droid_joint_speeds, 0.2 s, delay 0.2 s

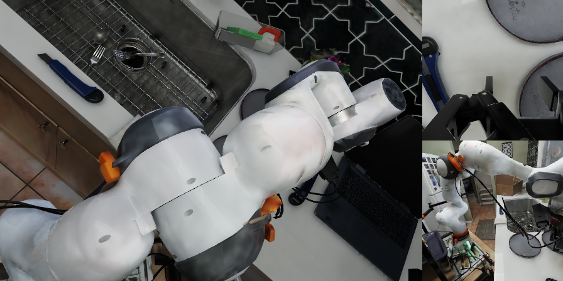R joints -66 16 -3 -100 1 115 -10, 587 234 87, -1 -2 -100, -51 86 -1, 56. Camera 1 0 856, 40 29 -87, 92 -12 38

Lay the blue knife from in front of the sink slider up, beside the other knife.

[0.12, -0.29, 0.07, -0.39, 0.00, 0.10, 0.49, 0.36]
